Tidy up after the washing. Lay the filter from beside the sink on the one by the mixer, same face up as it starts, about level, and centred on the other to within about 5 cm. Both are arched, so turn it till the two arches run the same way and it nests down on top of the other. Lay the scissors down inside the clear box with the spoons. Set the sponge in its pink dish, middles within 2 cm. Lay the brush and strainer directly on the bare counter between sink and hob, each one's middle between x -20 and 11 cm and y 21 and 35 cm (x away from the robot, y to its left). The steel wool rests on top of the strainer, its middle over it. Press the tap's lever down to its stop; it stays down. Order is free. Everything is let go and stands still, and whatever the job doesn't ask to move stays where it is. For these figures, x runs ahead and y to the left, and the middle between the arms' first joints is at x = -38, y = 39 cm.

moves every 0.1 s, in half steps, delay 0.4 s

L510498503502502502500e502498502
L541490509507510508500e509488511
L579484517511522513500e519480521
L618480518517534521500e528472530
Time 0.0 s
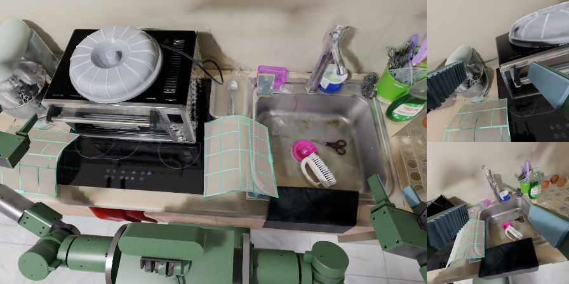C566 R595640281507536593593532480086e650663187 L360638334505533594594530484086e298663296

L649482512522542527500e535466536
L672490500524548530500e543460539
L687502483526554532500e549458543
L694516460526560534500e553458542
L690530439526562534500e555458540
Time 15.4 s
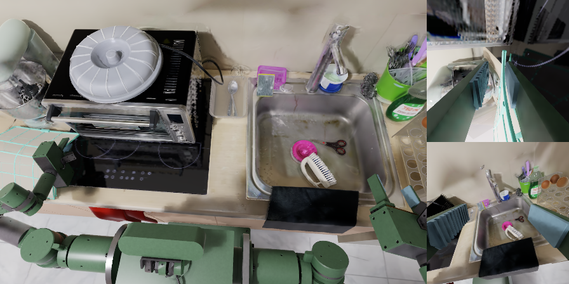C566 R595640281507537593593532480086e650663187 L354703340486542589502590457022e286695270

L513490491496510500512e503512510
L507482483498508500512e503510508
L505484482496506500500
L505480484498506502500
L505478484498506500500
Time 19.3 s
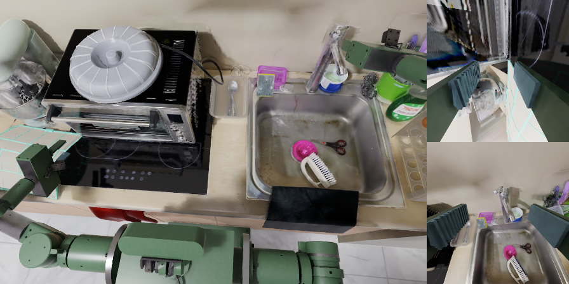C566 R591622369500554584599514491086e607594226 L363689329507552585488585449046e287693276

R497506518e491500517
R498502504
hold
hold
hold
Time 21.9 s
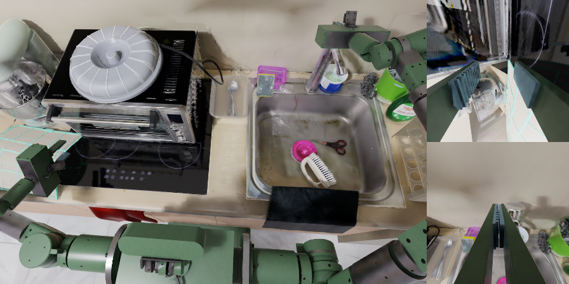C566 R587636402505548588600501494001e597592256 L363689329507552585488585449046e287693276

R489478493
R487476493
R490478495
R491482489500500500540
R493484480500500500540
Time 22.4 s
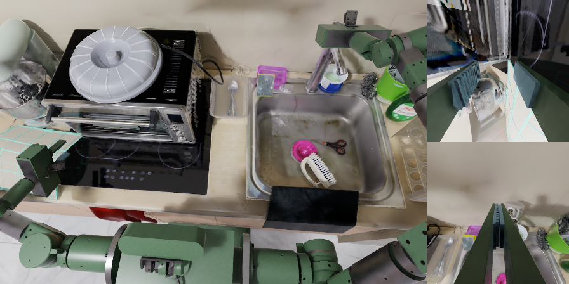C566 R587635400506550586600500493001e596591256 L363689329507552585488585449046e287693276

R492482478500500500540
R492484478500500500540
R490484477500500500532
R492484478500500500513
R495488484
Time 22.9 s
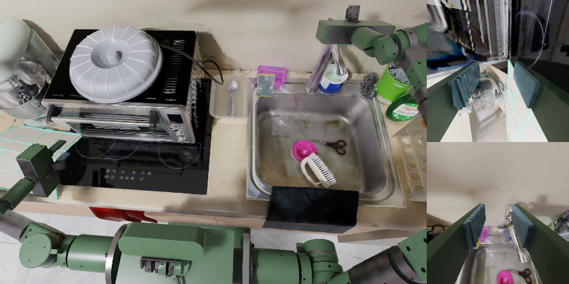C566 R585629397507550586600500493045e595590252 L363689329507552585488585449046e287693276

R498494494
hold
hold
hold
R469522490498498494500e478492498
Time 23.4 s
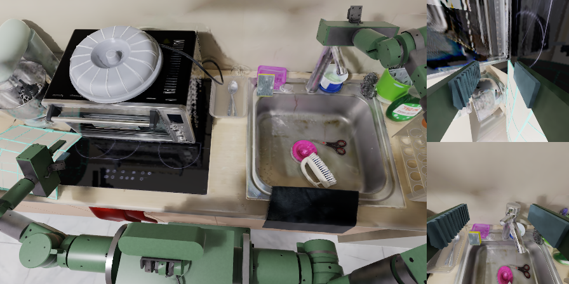C566 R583626392507550586600500493085e593589248 L363689329507552585488585449046e287693276

R408574468489494483500e425480491
R378612448484494475500e387474488
R413594454488496477500e405482489
R464542478495496488500e456494495
R494506496
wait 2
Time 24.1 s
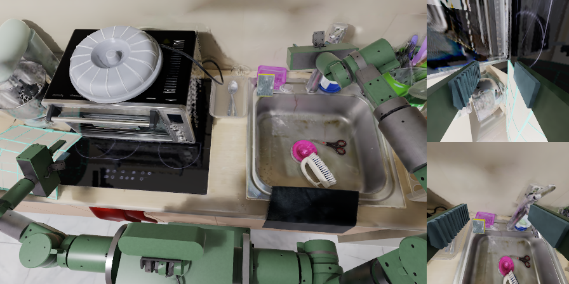C566 R565643384510556582599487496085e580586246 L363689329507552585488585449046e287693276

hold
R495524512498502502500e485502519
R481586545494504506500e457508567
R463658575491506511500e428522621
R447708576487504515500e410542649
R440724562485502515500e402560649
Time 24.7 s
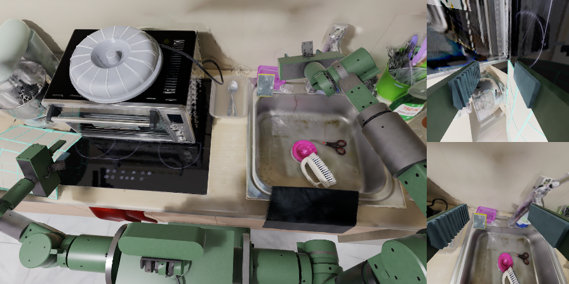C566 R562646383511557582599485497085e573586248 L363689329507552585488585449046e287693276

R445698538487502515500e414564624
R461630515493500509500e447548576
R484552505e478520530
R496510502
hold
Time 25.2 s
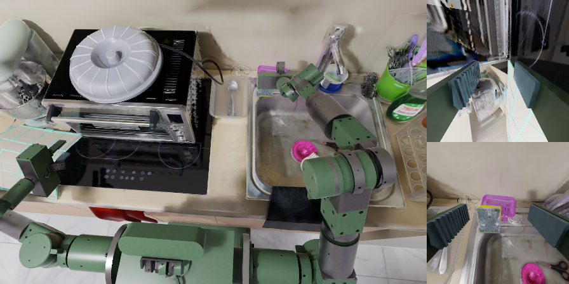C566 R550690400506565576600497494085e556594276 L363689329507552585488585449046e287693276

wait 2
R499508508
R499514518502500500500
R500520522
R499520520504500500500
R499518516
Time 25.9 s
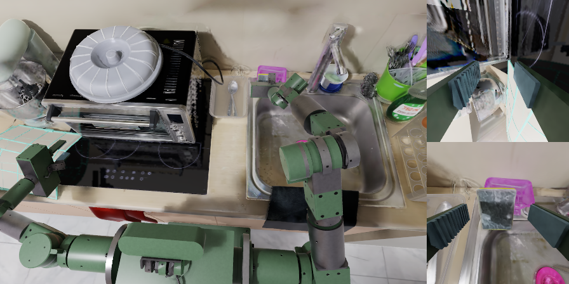C566 R547702401505567575600500494085e549599285 L363689329507552585488585449046e287693276

R499516516502500500500
R499514516502500500500
R499512514502500500500
R499508508
R500504502502500500464e486506501
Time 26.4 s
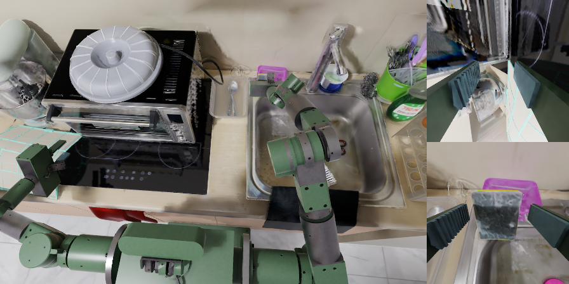C566 R547706406505564576600500494085e545603289 L363689329507552585488585449046e287693276

R500502500502500500464e488502499
R500500500500500500480
R500500500500500500490
R500500500500500500490
R500500500500500500490
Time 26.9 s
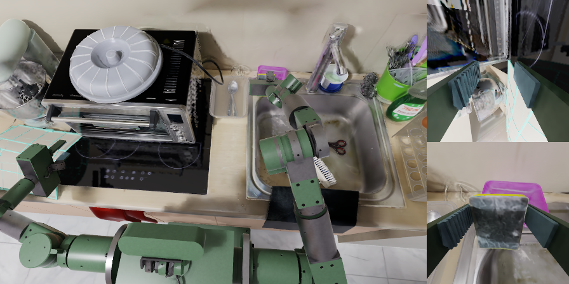C566 R547708409505563578600500494065e542606291 L363689329507552585488585449046e287693276

R500488498
R500478494
R499472492
R499470492
R500472494
R500482496
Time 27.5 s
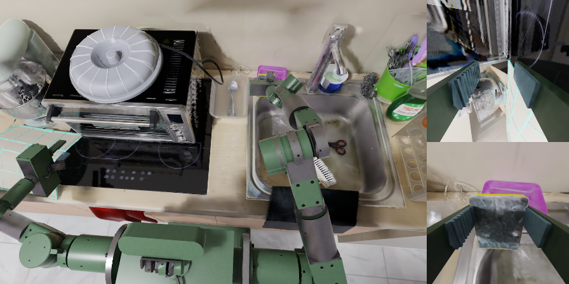C566 R547707409505563578600500494060e542605291 L363689329507552585488585449046e287693276

R500494498
hold
hold
hold
R500500502498500498490e502500502
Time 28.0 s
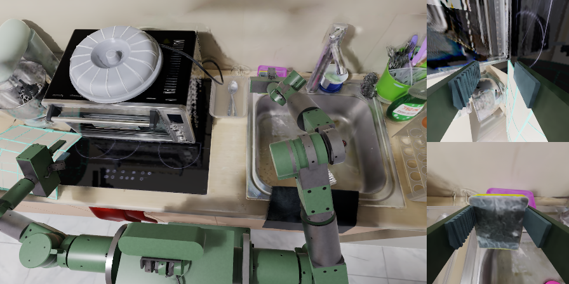C566 R547701407505562578600500494060e546602287 L363689329507552585488585449046e287693276

R498502504496496494490e510502505
R496506506493492488490e521504513
R495506512491488485490e531506518
R495506514489484481490e540508523
R497506514485482479490e548512525
R499502514483480479490e552514526
R501500514483478479490e556516526
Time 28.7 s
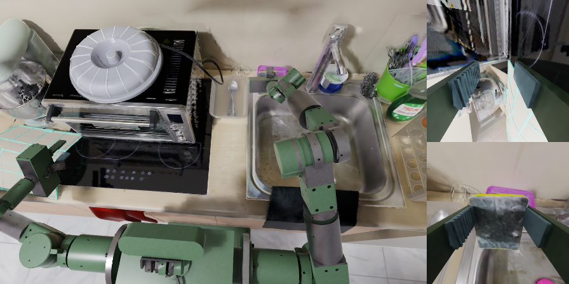C566 R546701408506565576600493499060e549602288 L363689329507552585488585449046e287693276

R505498512483476479490e556518526
R509496507481476483490e554518522
R510494503481476485490e552520520
R512492501483476487490e547518519
R512490501483478489490e543518515
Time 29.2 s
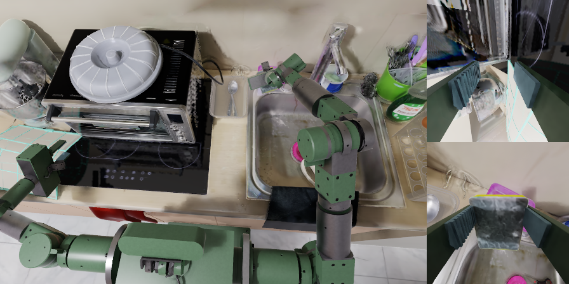C566 R546702411506573568595476517060e560605294 L363689329507552585488585449046e287693276

R512492499487482493490e535516512
R508494497490486497490e527512508
R506496498494492498490e516506505
Re506502502
hold
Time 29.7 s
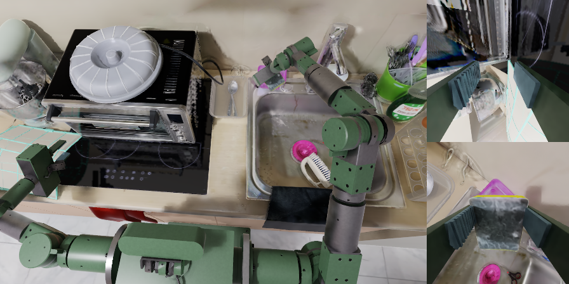C566 R549699413504583556583466544060e574610299 L363689329507552585488585449046e287693276

hold
hold
hold
R496498502500496498490e500502502
R494498506498490494490e501508508
R493498511495484490490e499514514
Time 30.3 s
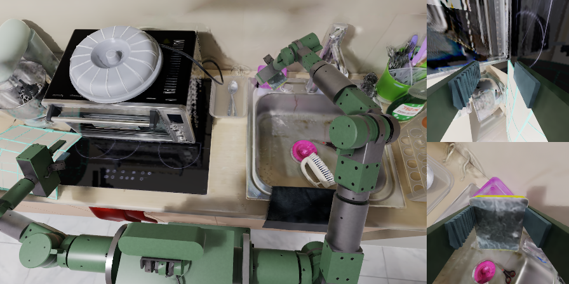C566 R550699413503585553581467549060e577611301 L363689329507552585488585449046e287693276

R491496515495478484490e497520520
R489496517493472480490e498526526
R491496519491468481490e498532530
R495498518489466481490e496536530
R499498514487466481490e496538532
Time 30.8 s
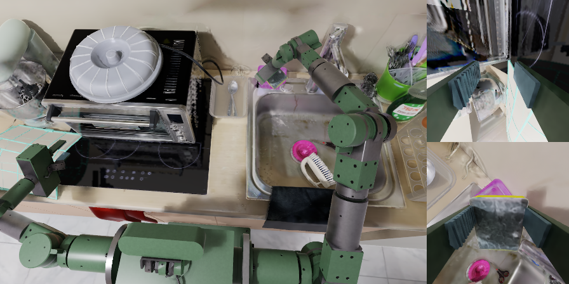C566 R549698414503586551573463557060e577613303 L363689329507552585488585449046e287693276

R503498512487466481490e496538530
R507504510487468483490e496538528
R508506505487472487490e496534524
R510506501487474489490e496532522
R510506499489478491490e497528518
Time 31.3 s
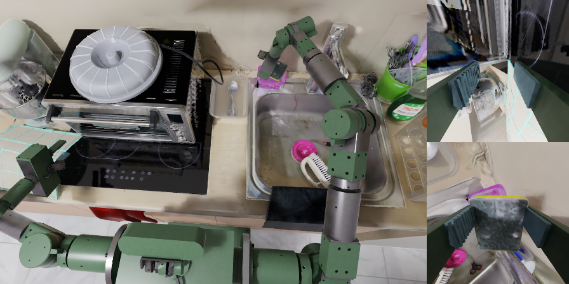C566 R548697418504589545547459578060e576621310 L363689329507552585488585449046e287693276

R508506499492486495490e497520514
R506504500494492498490e499512508
Re500504502
hold
hold
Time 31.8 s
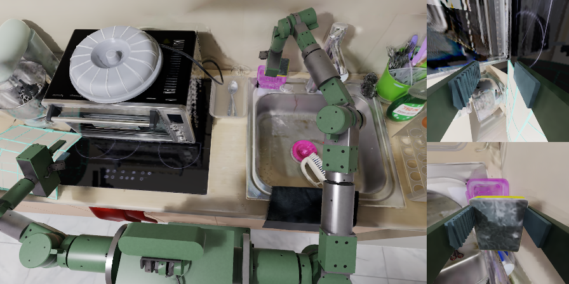C566 R551697420506593536519464591060e575630316 L363689329507552585488585449046e287693276

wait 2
R498512498
R498524498
R498528498
R500526498
R500522498
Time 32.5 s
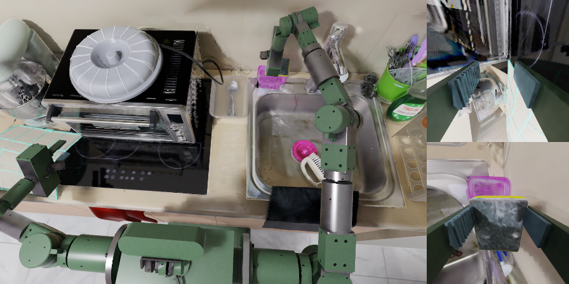C566 R551698419505594534516466593060e575632317 L363689329507552585488585449046e287693276

R500520500
R500512500
R500506500500500500514
R500502500500500500514
R500500500500500500505
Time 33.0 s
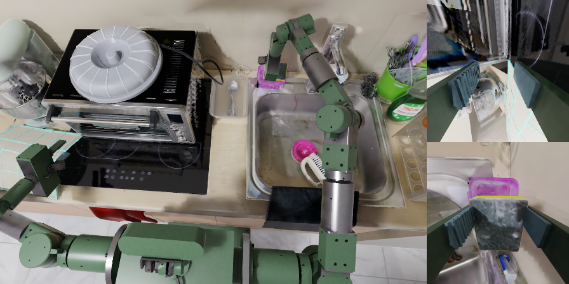C566 R550704419505594533515466593060e576632317 L363689329507552585488585449046e287693276

hold
hold
hold
R500488498
R502476498
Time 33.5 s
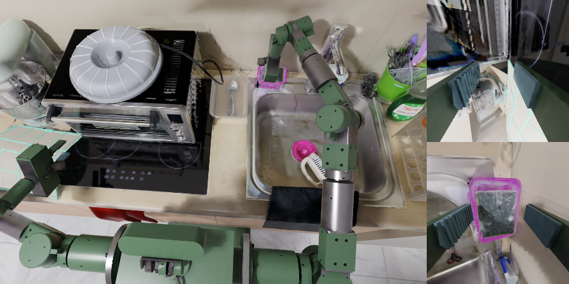C566 R550706419505594533515466593074e576633317 L363689329507552585488585449046e287693276

R500472496
R498472496
R500472498
R500472498
R498484498
R498496498
hold
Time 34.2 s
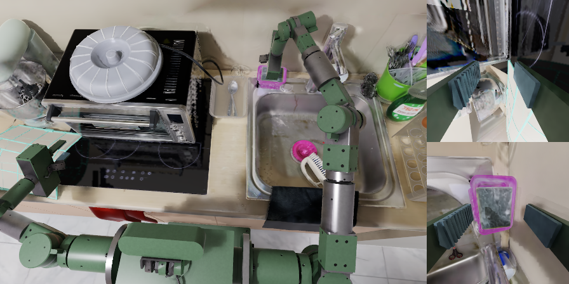C566 R551701418505594533516466593074e576631317 L363689329507552585488585449046e287693276

hold
R508502495500500498500e506494496
R533506480499496492500e523482484
R563512456495492484500e546468471
R590516438493490480500e563460458
R599522419493486480500e574454445
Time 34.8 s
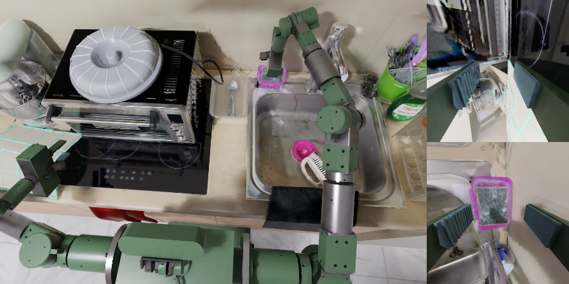C566 R551698418505594533515466593074e577629315 L363689329507552585488585449046e287693276

R600524405491486483500e578454436
R591530395489484485500e574460435
R577528402489486489500e566468437
R555524422491490493500e551480452
R533514452496492494500e532488468
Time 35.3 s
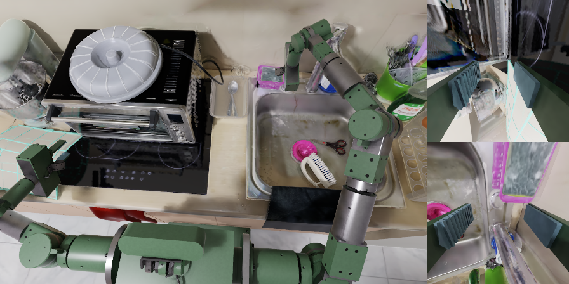C566 R570703402517594529501471596074e589621306 L363689329507552585488585449046e287693276

R513504481e513494487
R502500498
hold
hold
hold
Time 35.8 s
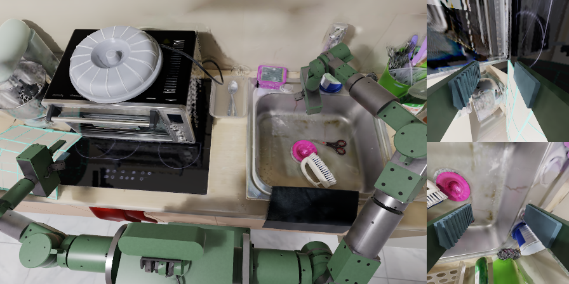C566 R586709382522595523489479597074e604615294 L363689329507552585488585449046e287693276

R523524490496506506500e522512498
R582588466487520519500e566540497
R639658430478538530500e610572492
R663692396474548534500e627592481
R641674388476546530500e610586472
R592616415485532519500e572558475
R535550461494514506500e529524488
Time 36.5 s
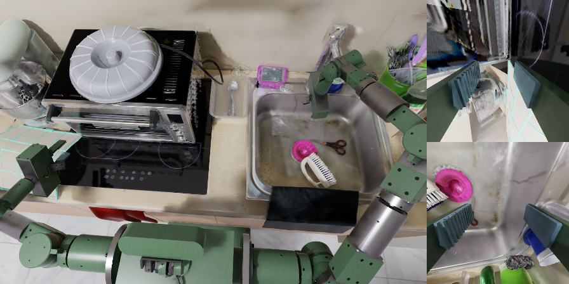C566 R597721378515597517501483599074e611619293 L363689329507552585488585449046e287693276

R505508492
hold
hold
hold
R498512500500500500476
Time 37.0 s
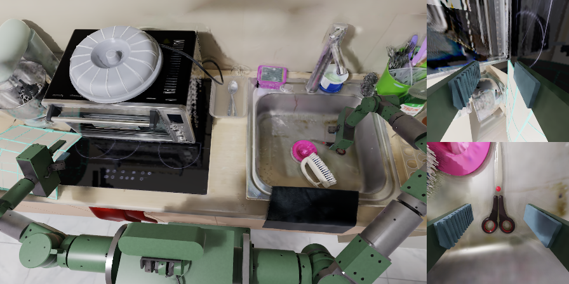C566 R622752358500600500530500595074e632635289 L363689329507552585488585449046e287693276

R498524502500500500476
R498528500500498500491
R498526500
R498524500
R500522500
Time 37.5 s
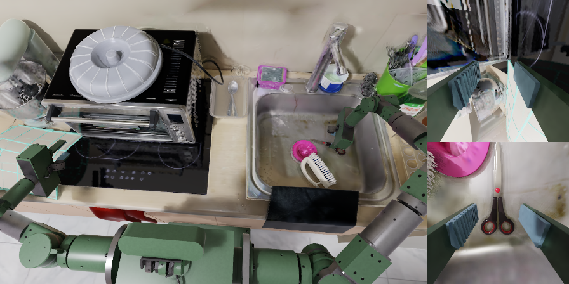C566 R622753358500600500530500595055e632635289 L363689329507552585488585449046e287693276

R500518500
R498518500
R498516500
R500510500
R500502500500500500460
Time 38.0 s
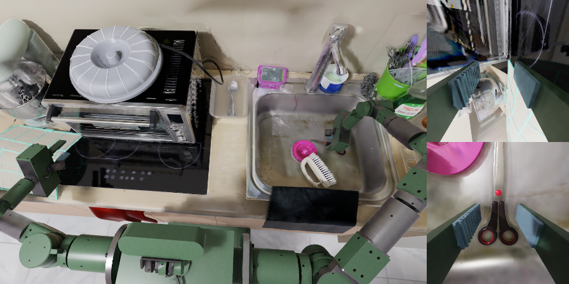C566 R622759358500600500529500596051e632638291 L363689329507552585488585449046e287693276

R500500500500500500460
R500502500500500500465
R500502500500500500472
R500500500500500502472
R500500500500500500472
